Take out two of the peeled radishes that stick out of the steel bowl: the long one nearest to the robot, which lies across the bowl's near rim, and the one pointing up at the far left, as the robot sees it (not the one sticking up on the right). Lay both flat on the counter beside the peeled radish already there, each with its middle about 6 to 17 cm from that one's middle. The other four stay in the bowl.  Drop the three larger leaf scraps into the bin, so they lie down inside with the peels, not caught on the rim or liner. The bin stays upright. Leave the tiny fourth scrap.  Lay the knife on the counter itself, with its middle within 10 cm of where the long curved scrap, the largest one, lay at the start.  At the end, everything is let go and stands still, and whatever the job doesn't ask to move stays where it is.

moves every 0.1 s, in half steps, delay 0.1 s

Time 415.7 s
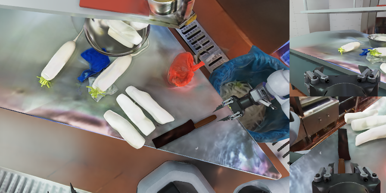C578 R578787288435570470456498590041e670725233 L417770220468527591594499533090e496778086

hold
hold
hold
hold
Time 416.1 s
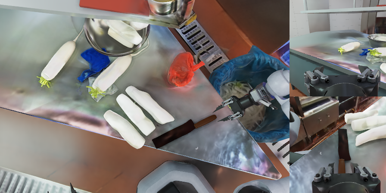C578 R577787287435570470456498590041e670725233 L417770220468527591594499533090e496778086

hold
hold
hold
hold
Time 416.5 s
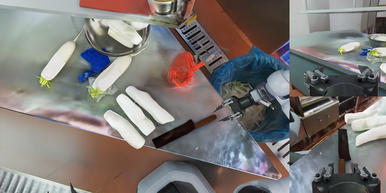C578 R577787287435570470456498590041e670725233 L417770220468527591594499533090e496778086

done
